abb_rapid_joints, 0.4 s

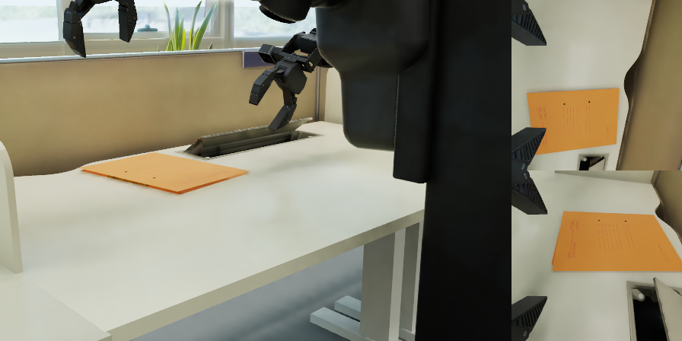R joints -48 -54 46 -86 -139 66 -31, 443 -135 118, 6 68 -73, 12 -73 -67, 108. L joints -123 72 -106 -100 173 52 68, 474 280 301, 29 -20 -94, 10 -97 23, 107. Camera -667 957 389, 69 -68 -25, -70 -72 0
T_ROB_R: MoveAbsJ [-47.9,-54.4,45.9,-86.4,-138.8,66.2,-31.2], vmax, fine, tool0;
T_ROB_R: g_MoveTo 107.6;
T_ROB_L: MoveAbsJ [-122.6,72.4,-106.5,-99.9,173.4,51.9,68.3], vmax, fine, tool0;
T_ROB_L: g_MoveTo 106.8;

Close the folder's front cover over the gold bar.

Stop;
